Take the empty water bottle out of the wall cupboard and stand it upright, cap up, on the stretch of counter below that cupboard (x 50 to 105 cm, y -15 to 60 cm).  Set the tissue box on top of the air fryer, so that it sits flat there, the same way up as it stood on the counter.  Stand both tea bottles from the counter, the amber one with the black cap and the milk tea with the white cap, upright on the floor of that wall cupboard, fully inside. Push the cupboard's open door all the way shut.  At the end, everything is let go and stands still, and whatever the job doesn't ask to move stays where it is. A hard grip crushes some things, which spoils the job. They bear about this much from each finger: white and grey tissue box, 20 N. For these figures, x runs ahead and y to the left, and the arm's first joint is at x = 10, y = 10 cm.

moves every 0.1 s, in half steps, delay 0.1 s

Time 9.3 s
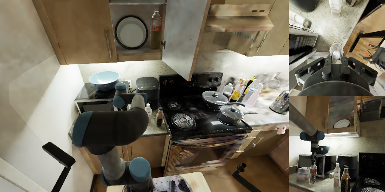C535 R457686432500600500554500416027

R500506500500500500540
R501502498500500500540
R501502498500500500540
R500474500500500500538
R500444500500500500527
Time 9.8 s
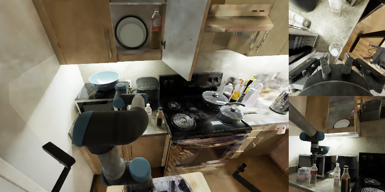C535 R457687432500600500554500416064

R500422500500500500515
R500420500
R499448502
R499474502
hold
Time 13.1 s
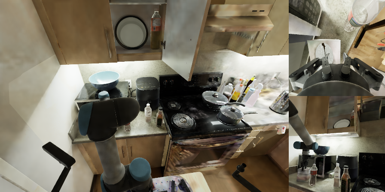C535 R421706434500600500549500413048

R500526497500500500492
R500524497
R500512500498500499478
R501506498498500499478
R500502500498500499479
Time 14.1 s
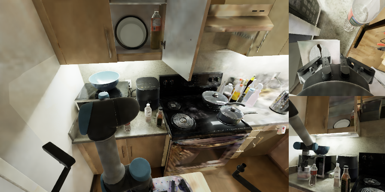C535 R421703433500600500548500413017

R497394476512510504500
R497380469515514506500
R497370462519516508500
R499370460517518507500
R497370459518516505500
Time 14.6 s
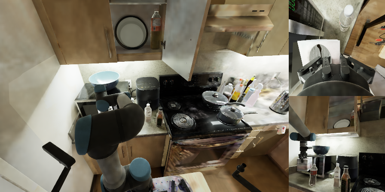C535 R421678426497599511539511408017

R496370461518518505500
R496370461520516507500
R497370462517516507500
R499370460517516507500
R499370460517516507500
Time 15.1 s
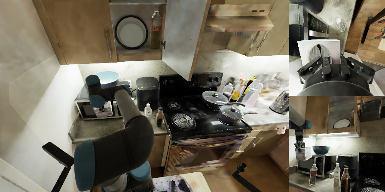C535 R420650417495597524526525407017

R498384464517516507500
R499396470515514506500
R500440483508508503500
R501470491
R500496497
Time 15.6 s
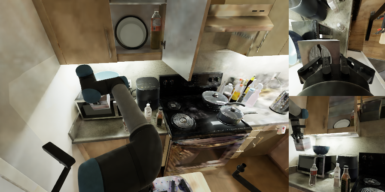C535 R420632412494594533517534407017

R500494500
R500494500
R500494500
hold
hold
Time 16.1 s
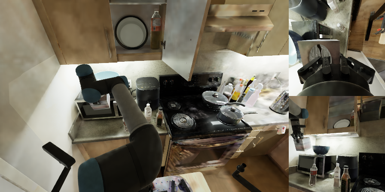C535 R420631412494594533517534407017

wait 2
R504496515
R517490563500506500500
R542484629500512500500
R577482695500518500500
R616484739500520500500
R664492765500524500500
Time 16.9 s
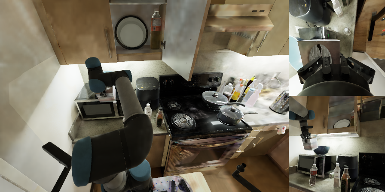C535 R432628442497594534508534406017

R617500674500516500500
R647510671500516500500
R682520676498518499500
R667518655500516500500
R669524628500514500500
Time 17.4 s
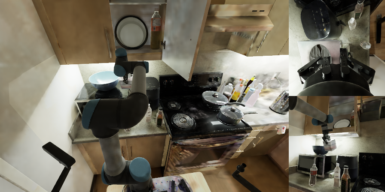C535 R465628482502594534495534406017

R676528611500514500500
R712534623500516500500
R638526572500510500500
R563516532
R518510510
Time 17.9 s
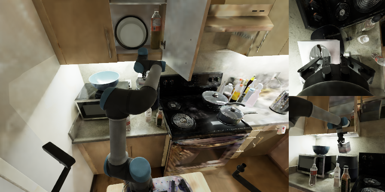C535 R501633504505594534486535407017

R503508502
R503508502
R502506501
R502506501
R502506501
R502504501
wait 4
R500508500
R500516500
R500522500
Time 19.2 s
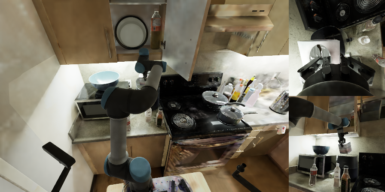C535 R502635504505594534486534407017

R500522500
R500518500
R498514499
R500504507503500500516
R502500514506500499516
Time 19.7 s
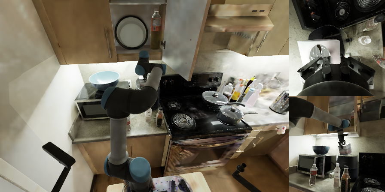C535 R502639504505594534486534407017

R502496521511500498520
R503498524516500499509
R503502527517500497513
R503502527518500498508
R502504528518500498517
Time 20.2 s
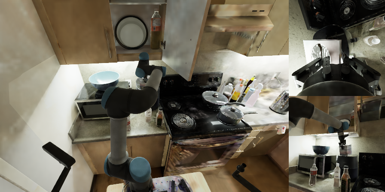C535 R503640509506590543487543411042

R502508528518500498510
R503510524515500496521
R503514519512502496512
R501512516507500500510
R499506512
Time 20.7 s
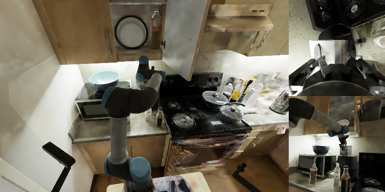C535 R503642515508584553488554417067

R495474489
R494444467
R494436459513498492500
R496448468526494484500
R496466478536492479500
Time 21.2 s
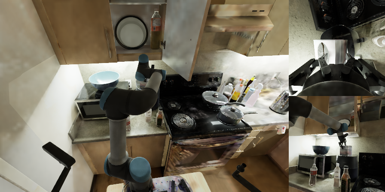C535 R503635511510580559491560420067

R495470479536490479500
R495476479538490480500
R495476479536490479500
R497476481535492481500
R497476481535492481500
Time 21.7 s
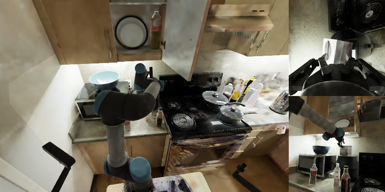C535 R502631507515561578506578438067

R495476479537490482500
R495476479538490480500
R497476481536490479500
R497478481536492479500
R497482483531492483500
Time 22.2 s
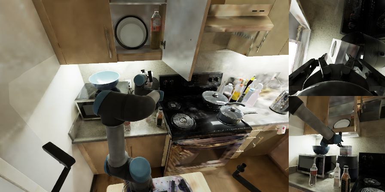C535 R501627503516533593523590464067

R496486485527492485500
R499492492516496491500
R499498494508498496500
hold
hold
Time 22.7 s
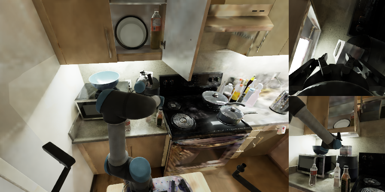C535 R501624501515517597531593479067

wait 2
R504506498500500497500
R518520495499500492500
R536540491500500483500
R554562482498500474500
R567580471498500464500
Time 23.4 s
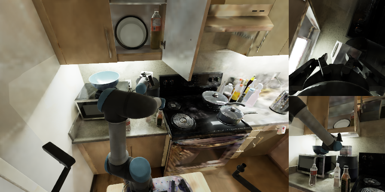C535 R505629500516516597538590479067

R576594458496500456500
R582602445497500452500
R582604431495500448500
R579602418494500445500
R568596409493500439500
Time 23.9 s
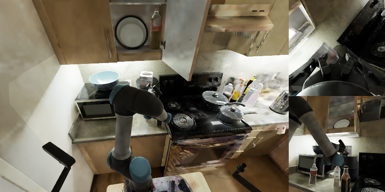C535 R524652486521512597570567476067

R559590402493502439500
R545578397492504441500
R535566398491504443500
R524554402492504445500
R516542411491504450500
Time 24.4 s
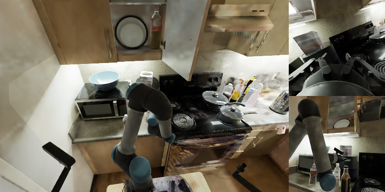C535 R534668466527507596591532472067

R506530421491504457500
R500520437491502464500
R499514453494502474500
R499508473497502483500
R501502488499500492500
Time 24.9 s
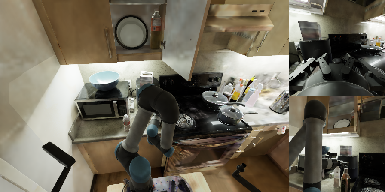C535 R535674450531504595595502469067

hold
hold
hold
hold
R501508506500500500495
R504516512500500500495
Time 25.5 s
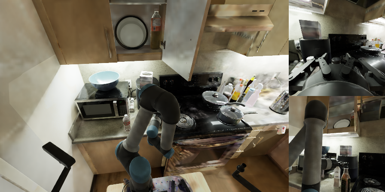C535 R535675450531504595595500469066

R505524518
R505524518
R503524517
R505524518
R505522518502500501489
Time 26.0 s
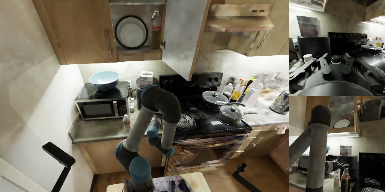C535 R536680453531504595595500469061

R505520518502500501489
R504518515500500500490
R504516515
R503510509500500500460
R501506506500500500460
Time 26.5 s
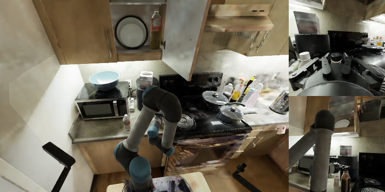C535 R537684456531504595595500469050

R500502503500500500460
R500502503500500500464
R500476503500500500464
R502452501500500500464
R500430500
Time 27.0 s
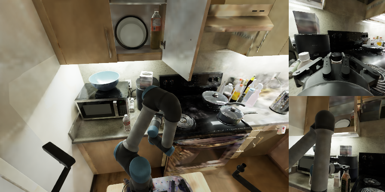C535 R537682457531504595595500469035

R500428500
R498452499
R498476499
hold
hold
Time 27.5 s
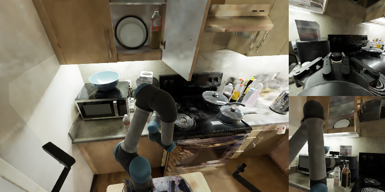C535 R537672457531504595595500469035

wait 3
R500462500
R500426500500496500490
R498386499
R498374499500494500490
R496366502
R493364503501494498490
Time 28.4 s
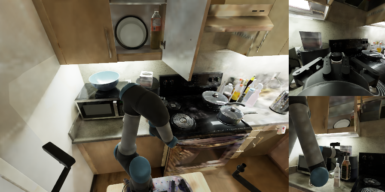C535 R537653457529504596596500471035

R484366506501494498490
R477366508501492498490
R466370513500492500490
R460372516500492500490
R449374521500492500490
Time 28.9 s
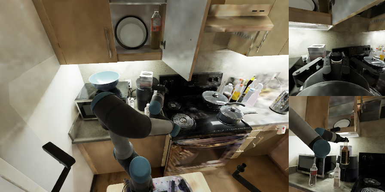C535 R532623458524504597597500476035

R442378523501492498490
R433384526501492498490
R427390527501492498490
R423392530500490500490
R422392528502490501490
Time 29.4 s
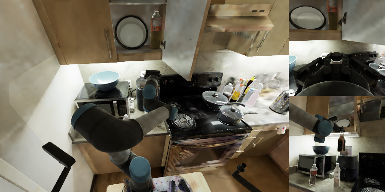C535 R517598464517504598598500483035

R422392528502490501490
R421392530503492500490
R421392530500492500490
R421394530500492500490
R422396531500490500490
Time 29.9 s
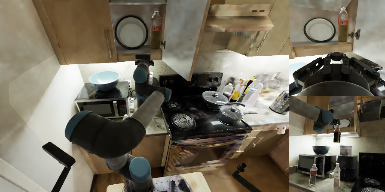C535 R499574470510504599599500490035

R422398531500490500490
R421398533500490500490
R422398531500492500490
R423398534500492500490
R423398534500492500490
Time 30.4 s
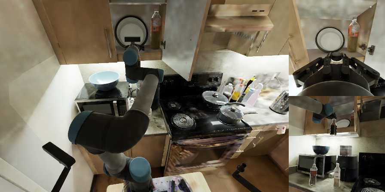C535 R480548477502503600600500498035

R432394535500492500490
R439390535500492500490
R463382543
R480380547
R495402560
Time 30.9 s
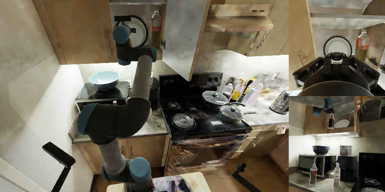C535 R468525485497503600600500503035

R496426568
R499460560
R501474544
R500492524
R498496523
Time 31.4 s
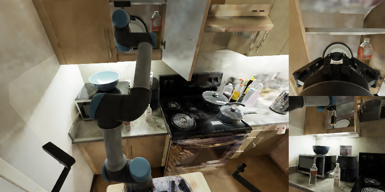C535 R468511496498503600600500503035

R499502526
R499506533
R500510532
R500514532
R498514530
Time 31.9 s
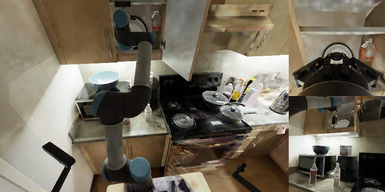C535 R468512501497503600600500503035

R498514530
R499514529
R501514530
R498514530
R498514530
